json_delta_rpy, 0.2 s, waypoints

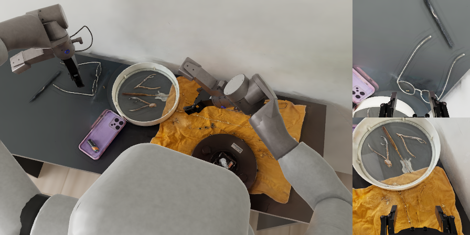R 447 37 76, 19 51 -84, 94 -34 1, 68. L 427 407 98, 0 0 -100, 82 57 0, 58. Camera 19 -18 1023, 35 9 -93, 25 -97 0

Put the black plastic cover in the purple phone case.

{"right": {"position": {"x": 2.3, "y": -34.2, "z": -1.8}, "rotation": {"roll": 1.0, "pitch": 0.1, "yaw": -7.4}}, "left": {"position": {"x": 0.2, "y": -0.3, "z": 0.1}, "rotation": {"roll": 0.0, "pitch": 0.0, "yaw": -0.1}, "grip": 0.85}}
